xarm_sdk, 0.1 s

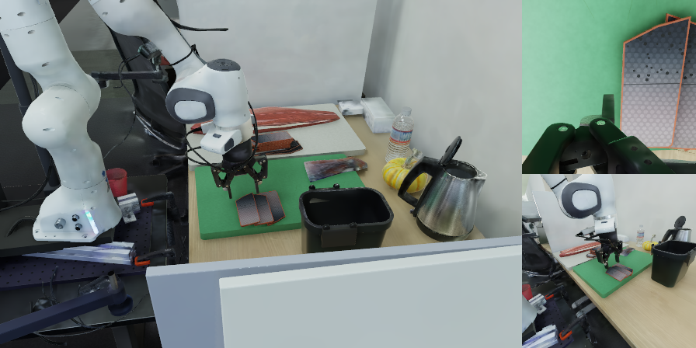R 397 -91 82, 11 0 -99, 99 0 11, 67. Camera 285 -944 741, 15 81 -57, 98 -18 0
arm.set_servo_cartesian([397.0, -91.4, 82.1, 173.9, 0.1, 89.9])
arm.set_gripper_position(647)

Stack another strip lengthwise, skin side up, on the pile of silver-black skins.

arm.set_servo_cartesian([396.2, -93.9, 81.9, 173.9, 0.0, 89.3])
arm.set_gripper_position(644)
